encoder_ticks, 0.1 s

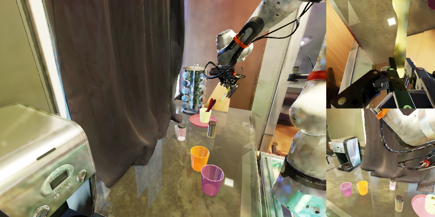R joints -38 2 -18 -127 -32 139 78, 280 -521 237, -18 -40 -90, 93 -37 -2, 21. Camera 235 544 502, 40 -83 -38, -90 -43 -1
1617,2065,1843,605,1687,3627,2934,21

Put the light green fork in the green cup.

1680,2048,1904,633,1450,3527,3193,0
